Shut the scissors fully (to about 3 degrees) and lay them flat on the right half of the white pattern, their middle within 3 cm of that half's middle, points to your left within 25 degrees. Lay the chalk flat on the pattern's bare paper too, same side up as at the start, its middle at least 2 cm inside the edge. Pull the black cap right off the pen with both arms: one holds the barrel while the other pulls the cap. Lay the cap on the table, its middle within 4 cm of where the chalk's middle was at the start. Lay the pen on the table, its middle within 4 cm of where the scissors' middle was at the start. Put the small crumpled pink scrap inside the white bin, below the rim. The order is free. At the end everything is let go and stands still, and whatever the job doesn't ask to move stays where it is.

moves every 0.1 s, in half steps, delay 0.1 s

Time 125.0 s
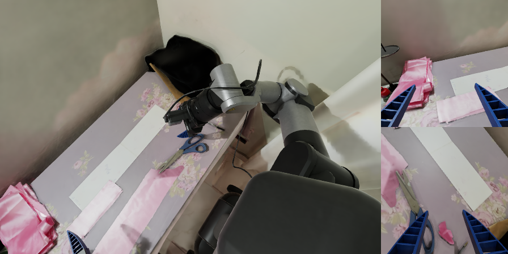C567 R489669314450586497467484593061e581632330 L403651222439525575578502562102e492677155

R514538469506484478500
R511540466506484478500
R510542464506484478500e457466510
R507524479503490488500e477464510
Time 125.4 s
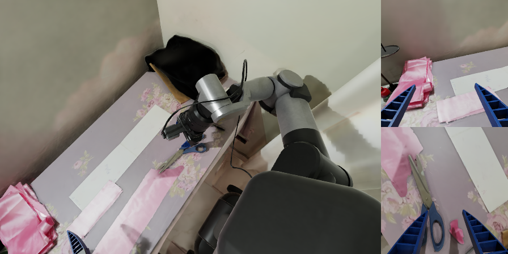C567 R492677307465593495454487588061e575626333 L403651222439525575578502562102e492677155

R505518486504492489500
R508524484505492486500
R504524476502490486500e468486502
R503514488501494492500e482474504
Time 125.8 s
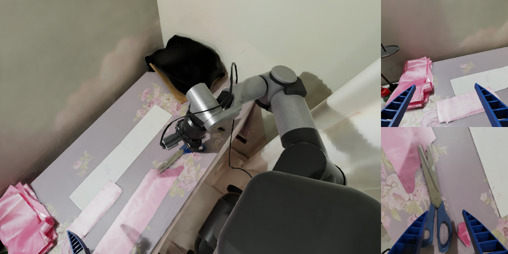C567 R493682303473596495447490584061e569622333 L403651222439525575578502562102e492677155

R502510493502496496500
R505512494502496493500
R503512490502496493500
R501510489501496494500e484472502
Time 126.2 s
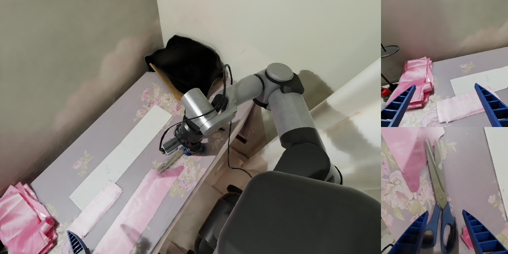C567 R494684302478597495445491583061e566620334 L403651222439525575578502562102e492677155

R503512490501496494500e485464504
R503510498502496493500
R502508493501498494500
R501504494
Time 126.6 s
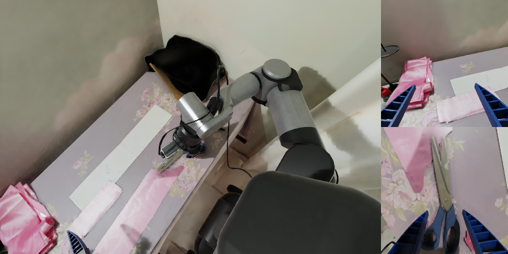C567 R495686300482598495442493581061e563616334 L403651222439525575578502562102e492677155

Re498484501
Re498482501
R501500504
hold
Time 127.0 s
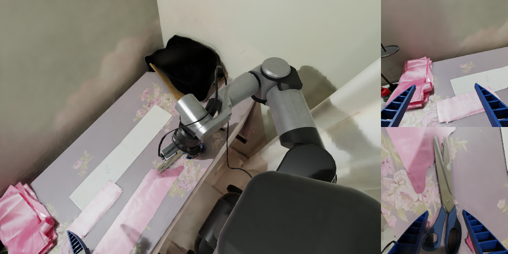C567 R495687300482598495442494581061e562615334 L403651222439525575578502562102e492677155

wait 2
R502500506
R506502511
R507502509
R507502509500498500500e512464503
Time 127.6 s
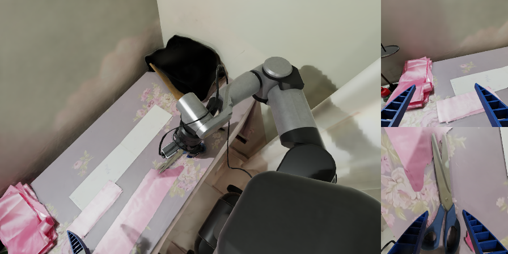C567 R496687301482598495442493582061e564613334 L403651222439525575578502562102e492677155

R509502511e512458503
R509500515
R506506505
R504512502
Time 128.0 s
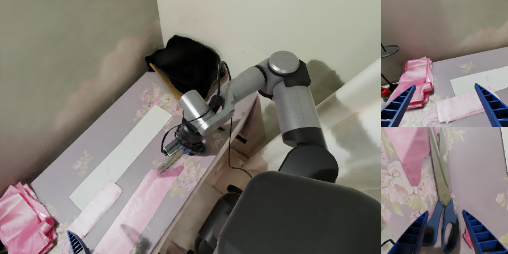C567 R497687303482598495442493581061e566609334 L403651222439525575578502562102e492677155

R504512502e502484499
R503512500e499482498
R501512502
R500512500
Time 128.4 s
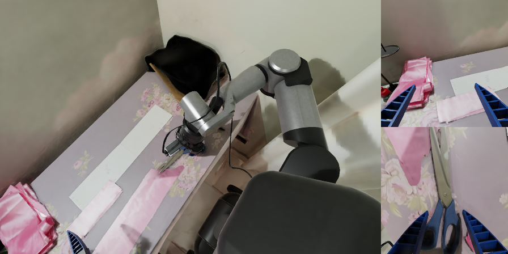C567 R497690304482598495442493581061e566608334 L403651222439525575578502562102e492677155

R499514498
R499516498
R500512497e497492500
R500508497e497488500
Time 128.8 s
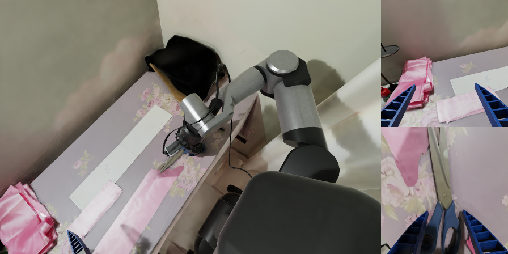C567 R497693303482598495441494581061e566608334 L403651222439525575578502562102e492677155

R501506502
R501508502
R500510500
R500500500
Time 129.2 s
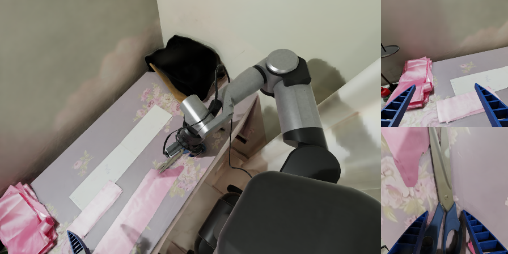C567 R497693303482598495442493581061e565607334 L403651222439525575578502562102e492677155

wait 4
R500498500
R500498500500500500460
R500498500500500500460
R500498500500500500460
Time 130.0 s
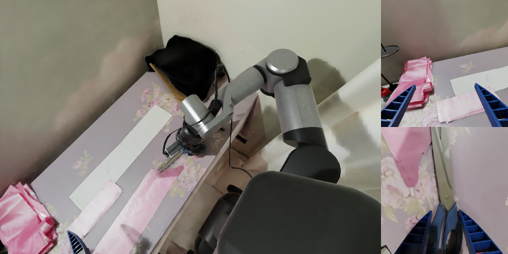C567 R497693303482598495442493581043e565607334 L403651222439525575578502562102e492677155

R500498500500500500460
R500498500500500500460
R500500500500500500460
R500486500
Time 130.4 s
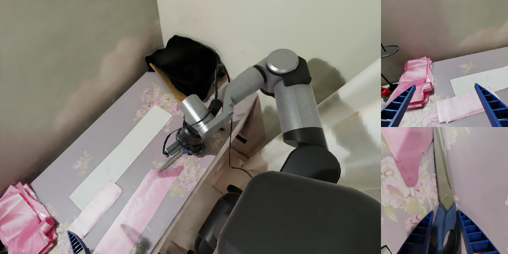C567 R497693303482598495442494581043e565606334 L403651222439525575578502562102e492677155

R500472500
R497458500
R497452500
R496468501
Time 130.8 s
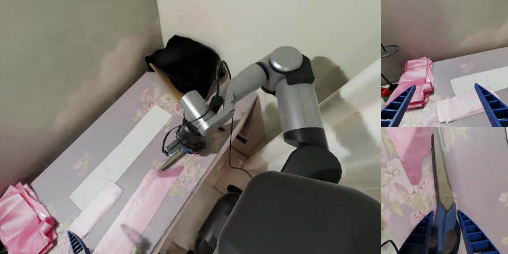C567 R498686303483598495442494581043e566604334 L403651222439525575578502562102e492677155

R497490502e502486499
hold
hold
hold
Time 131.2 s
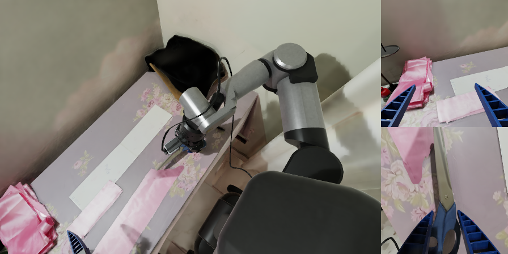C567 R497685304482598495442493581043e565602334 L403651222439525575578502562102e492677155

hold
R482496509500496500490
R463494521500492500490
R451492528500494500490
R451490528500494500490
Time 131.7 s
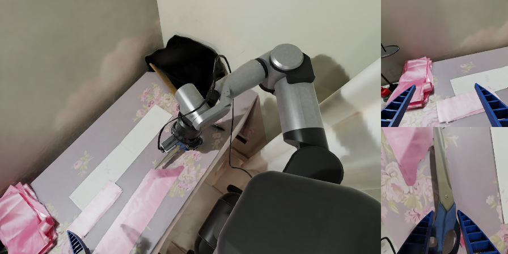C567 R492684307483598494438494578043e562603334 L403651222439525575578502562102e492677155

R451490528501492502490
R451492528501494502490
R451494528500494500490e463490491
R451494528500492500490e460488488
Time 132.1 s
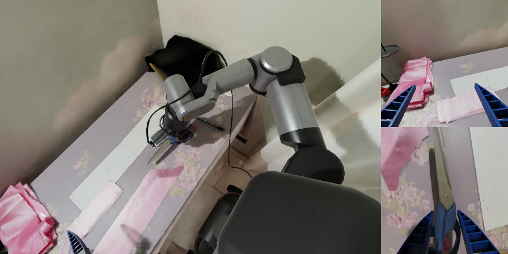C567 R482682312483598493433494574043e555603332 L403651222439525575578502562102e492677155

R449496532500492500490
R449498529500494500490
R452500530500494500490
R454502528500492500490
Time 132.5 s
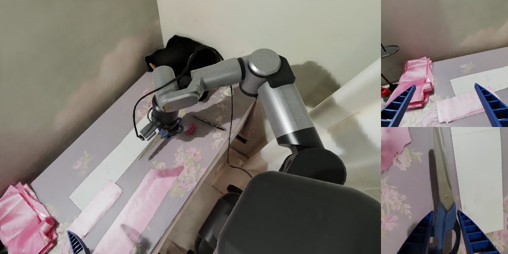C567 R472682319483598492428493569043e547603330 L403651222439525575578502562102e492677155

R452504530500494500490
R451504528500494500490e448498475
R451506528500494500490e447498471
R449506532503494500490
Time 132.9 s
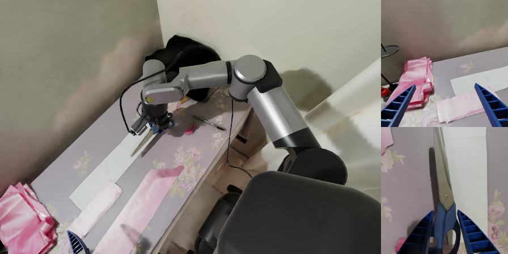C567 R462683325483598491424493565043e537605325 L403651222439525575578502562102e492677155

R454510528502494499490
R460510524499494498490
R472506516
R483514508
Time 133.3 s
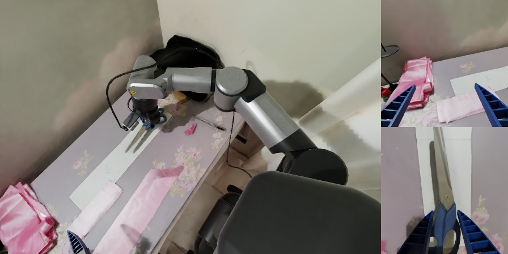C567 R455685330484598490421494561043e528608319 L403651222439525575578502562102e492677155

R491522502
R494524502500498500490
R497520502
R497516502e494496495
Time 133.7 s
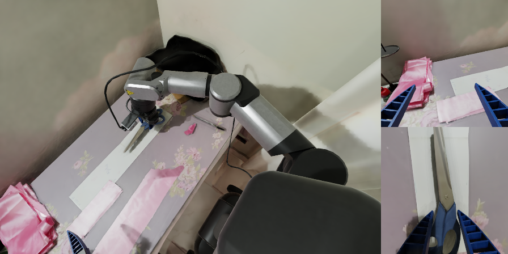C567 R453689330484598490421494561043e525610316 L403651222439525575578502562102e492677155

R498510501e495492496
R502508509
R498512501
R498516501
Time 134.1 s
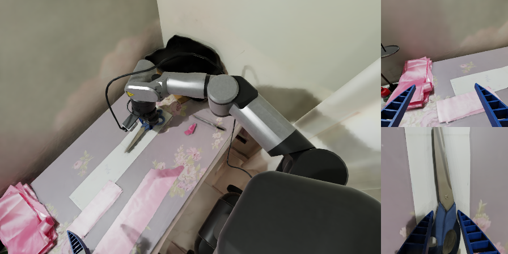C567 R453691330484598490421494561043e524610316 L403651222439525575578502562102e492677155

R500510500
hold
hold
hold
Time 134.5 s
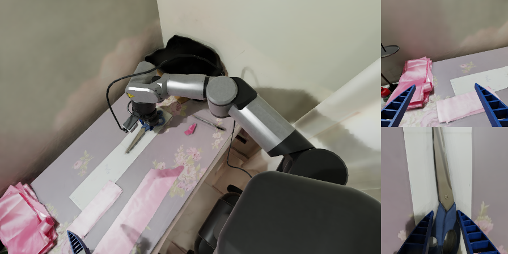C567 R453692330484598490421494561043e524611315 L403651222439525575578502562102e492677155

hold
R498500501503500500518
R500500500500500500518
R500500500500500500515
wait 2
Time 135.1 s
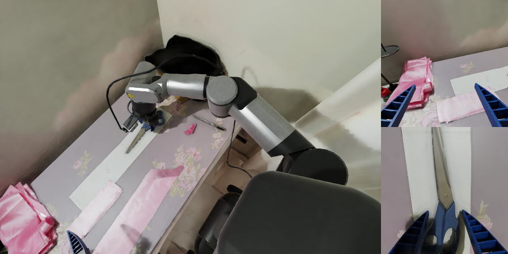C567 R453692330484598490421493561059e524610315 L403651222439525575578502562102e492677155

hold
hold
R500474500
R500448500
R520446502503498500512
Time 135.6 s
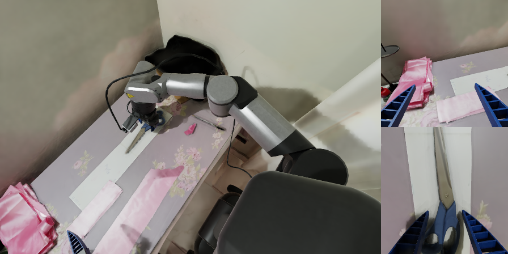C567 R453688330485598491421493561059e526608317 L403651222439525575578502562102e492677155

R540460502504494499512
R555480505508492497507
R558492503508492497500
R560498502506490495500
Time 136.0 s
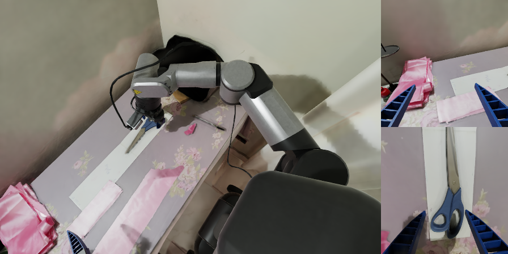C567 R463683331486599494418492557071e534602323 L403651222439525575578502562102e492677155

R561498503506492495500
R558500503508494497500e548470519
R558500503508492497500e546468517
R561498503509492495500
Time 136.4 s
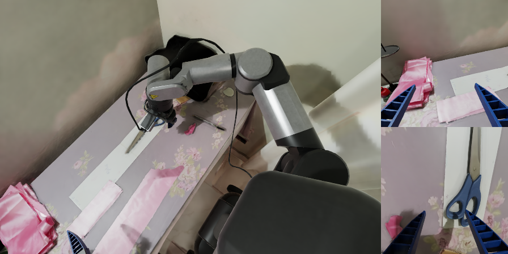C567 R475683331489599499415492552071e545597328 L403651222439525575578502562102e492677155

R559496505508492497500
R560496502506492495500
R558498503506494495500
R558498503508492497500
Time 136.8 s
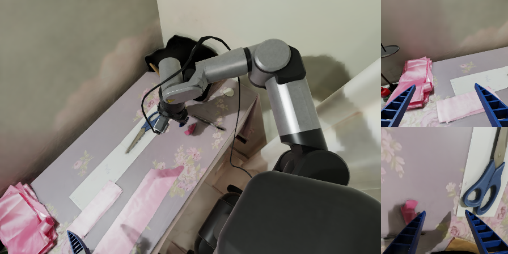C567 R486682332492600503412492547071e554593330 L403651222439525575578502562102e492677155

R561498503508492497500
R558498503508492497500
R558498506506492495500
R559500510506492495500
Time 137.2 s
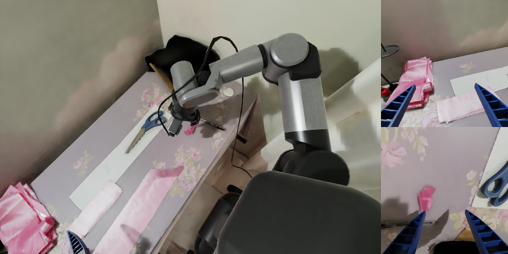C567 R498682333495600508409492541071e563591331 L403651222439525575578502562102e492677155

R558500513508492497500
R559500515508492497500
R558502516506492495500
R556502520508494494500
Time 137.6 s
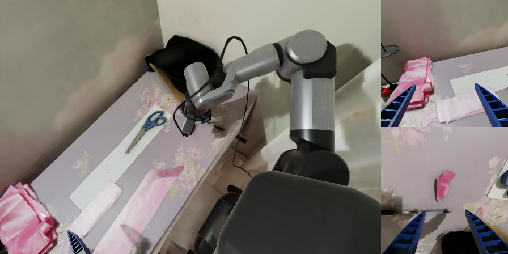C567 R510682336496599514407492535071e572589332 L403651222439525575578502562102e492677155

R556502523508494494500
R555504525506492495500
R555504528508492497500
R552504531508494497500
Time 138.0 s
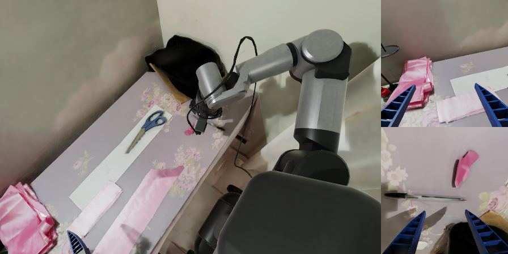C567 R520682342498598520405493529071e581589331 L403651222439525575578502562102e492677155

R550506532506494495500
R547506534508492494500
R545506536509492495500
R544506537508494497500
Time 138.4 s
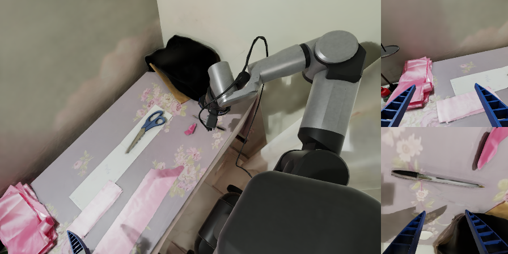C567 R529683349500597526403494523071e589589329 L403651222439525575578502562102e492677155

R543506540505494496500
R542506544506494495500
R540506548508496497500
R537508545508494497500
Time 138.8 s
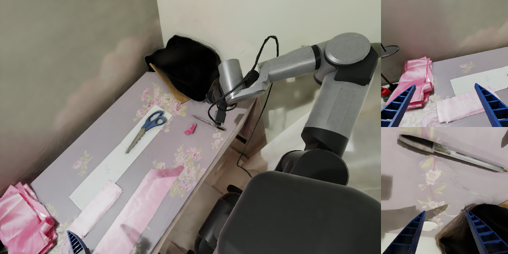C567 R537685358501595530402496517071e595589327 L403651222439525575578502562102e492677155

R538508546508494497500
R538508546506496495500
R540506548506496495500
R524504527
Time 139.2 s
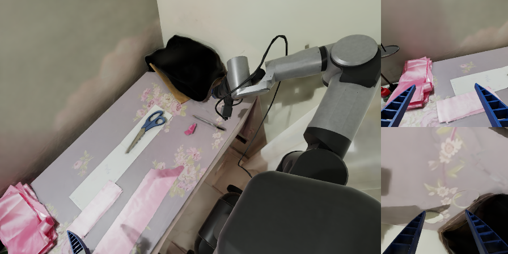C567 R544686367502594535401498511071e599589326 L403651222439525575578502562102e492677155

R524504524503500498500
R522504528504496499500
R526504530504498499500
R516502518
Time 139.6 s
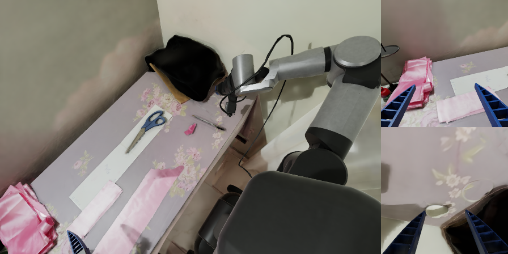C567 R548687372502593538400498509071e601589325 L403651222439525575578502562102e492677155

R512502516503498498500
R512502516
R514502515
R513500513502500499500
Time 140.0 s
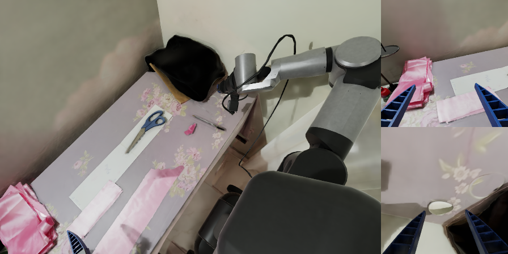C567 R550687375502592539400499508071e602589325 L403651222439525575578502562102e492677155

R513502513
R513502513502498499500
R513502513
R509500508
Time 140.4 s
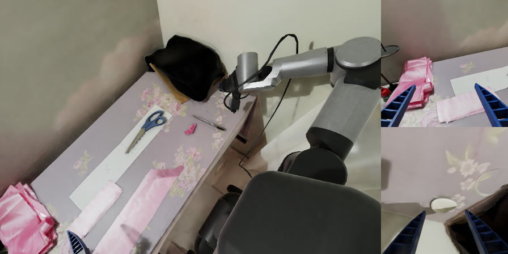C567 R552687377502592540400500506071e602589324 L403651222439525575578502562102e492677155

R505500504
hold
hold
R500506503
R501512504
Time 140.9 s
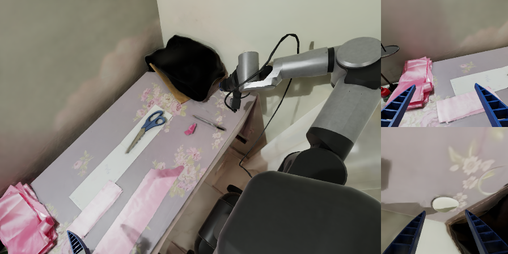C567 R552688378502592540400500507071e602589324 L403651222439525575578502562102e492677155

R500512503
R500512503
R498512504
R500512503
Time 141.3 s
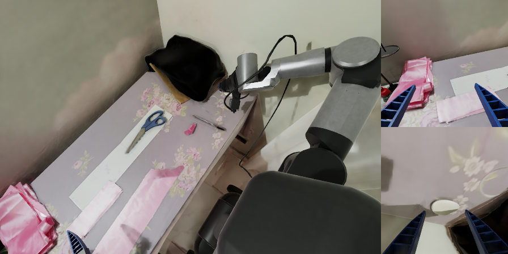C567 R552690378502592540400500507071e601589325 L403651222439525575578502562102e492677155

R501512502
R500514500
R500512500
R500510500
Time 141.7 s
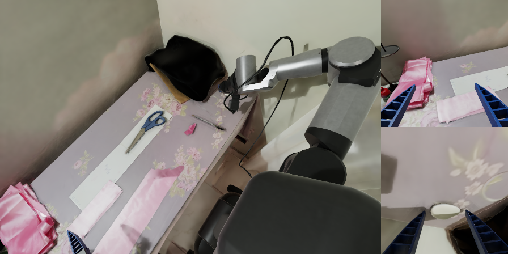C567 R552692378502592540400500507071e600590326 L403651222439525575578502562102e492677155

R500508500
R500508500
R500506500
R500508500
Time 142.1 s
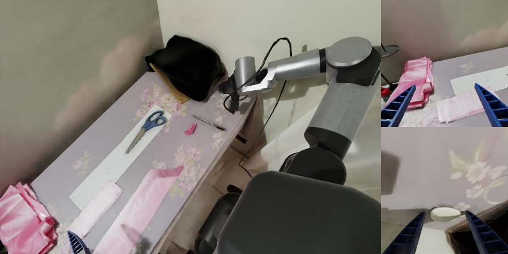C567 R552693379502591541400500507071e599590326 L403651222439525575578502562102e492677155

R502510499
R502512496
R500500500500500500500
R500500500
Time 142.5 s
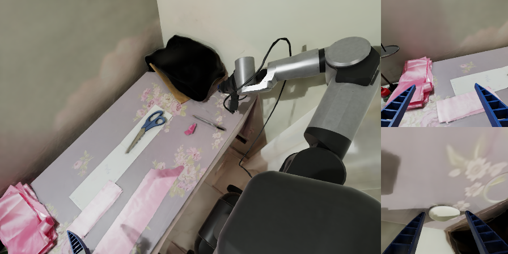C567 R552693380502591541400499507071e599590326 L403651222439525575578502562102e492677155

R502500499
hold
hold
R502500499
R502500499500500500460
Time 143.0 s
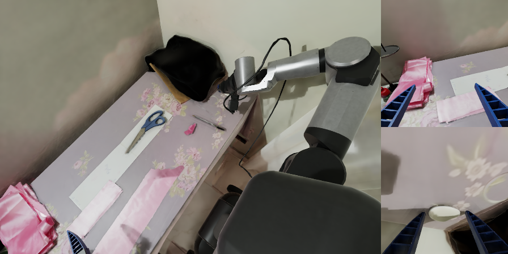C567 R552693380502591541400499507071e599590326 L403651222439525575578502562102e492677155

R500500500500500500460
R499498498500500500460
R499498498500500500460
R498500501500500500460
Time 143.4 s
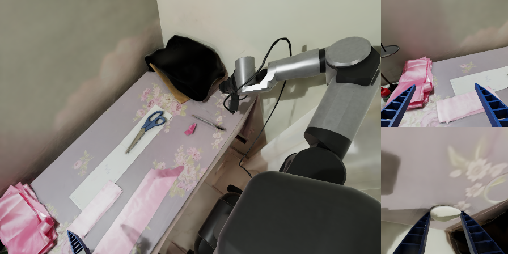C567 R552693379502591541400499507050e599590326 L403651222439525575578502562102e492677155

R498500501500500500460
R498486501
R498472501
R500458503
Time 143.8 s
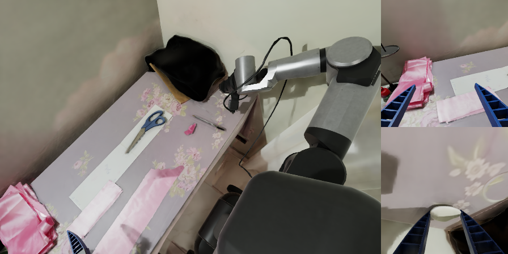C567 R552691379503591541400500507050e600590325 L403651222439525575578502562102e492677155

R498452501
R498468501
R498488501
hold
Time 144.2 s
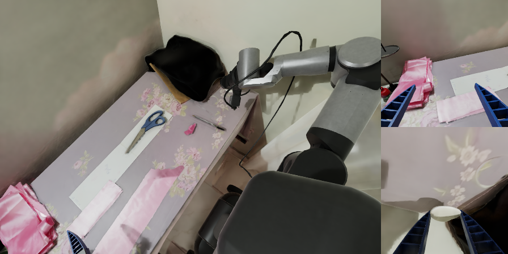C567 R552685379502591541400499507050e602589324 L403651222439525575578502562102e492677155

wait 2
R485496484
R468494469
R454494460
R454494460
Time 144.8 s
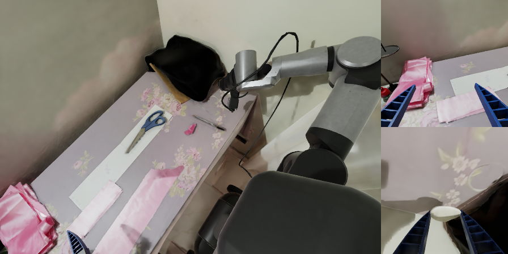C567 R547684374503591541400500508050e600589325 L403651222439525575578502562102e492677155

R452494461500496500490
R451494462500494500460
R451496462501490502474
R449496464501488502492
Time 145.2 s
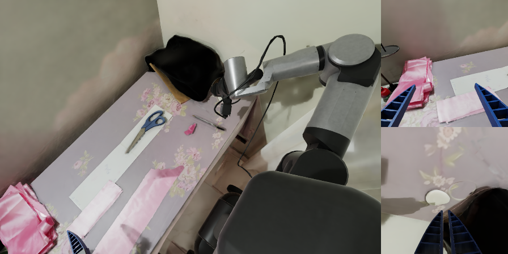C567 R538683367501591541400499504000e596589327 L403651222439525575578502562102e492677155

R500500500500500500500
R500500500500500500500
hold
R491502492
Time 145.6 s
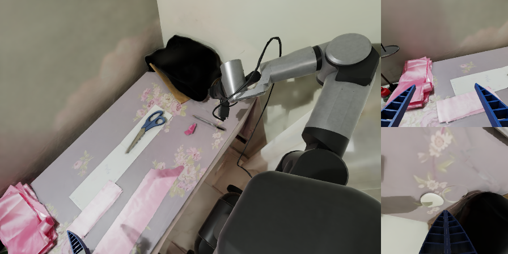C567 R536682365500591541400499503000e595589328 L403651222439525575578502562102e492677155

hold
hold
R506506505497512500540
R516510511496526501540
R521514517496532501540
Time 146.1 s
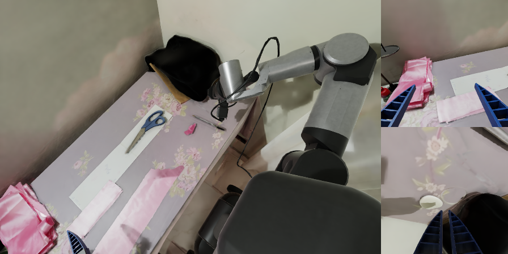C567 R537683366503592540401498512030e593589328 L403651222439525575578502562102e492677155

R522516516494532499536
R513510510497520500523
R512508509499516498510
R515510509497520500500
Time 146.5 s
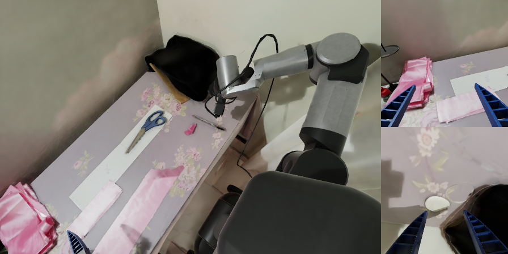C567 R540685368510593536404499529066e590590329 L403651222439525575578502562102e492677155

R515510509497520500500
R509506505497512500500
R509508505497512500500
R511508507497516500500
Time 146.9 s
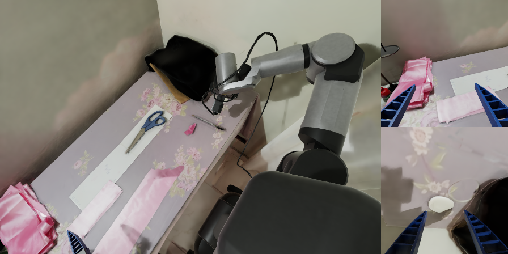C567 R542687369513594533408499539066e588591330 L403651222439525575578502562102e492677155

R512508509497518500500
R511508507499514498500
R506506505500508500500
R503504500
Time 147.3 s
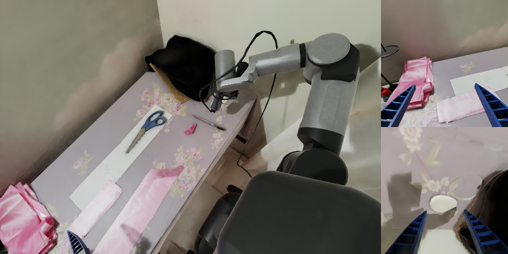C567 R544688370516594530412500548066e587591330 L403651222439525575578502562102e492677155

hold
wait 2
R503506500
R503512498
R503512498
